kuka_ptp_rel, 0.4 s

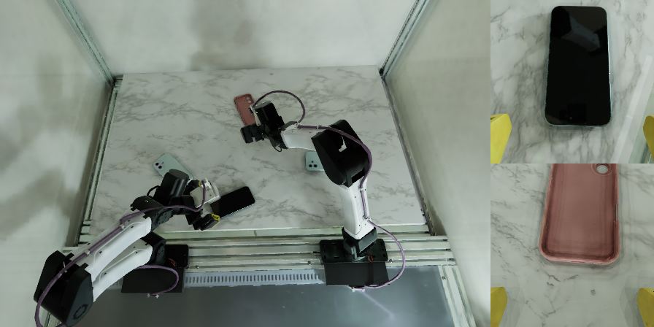R joints 34 122 74 1 6 6, 459 -30 37, 63 28 -72, 41 -91 0, 90. L joints -30 47 16 -24 22 28, 148 137 66, 25 -61 -75, -92 -39 1, 92. Camera -179 12 985, 46 1 -89, -2 -100 -2

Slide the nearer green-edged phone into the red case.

R: PTP_REL {A1 -0.02, A2 0.17, A3 0.17, A4 0.17, A5 0.37, A6 -0.19}
R: GRIP(89.7)
L: PTP_REL {A1 -0.12, A2 0.16, A3 0.42, A4 -0.08, A5 -0.02, A6 -0.28}
L: GRIP(92.8)
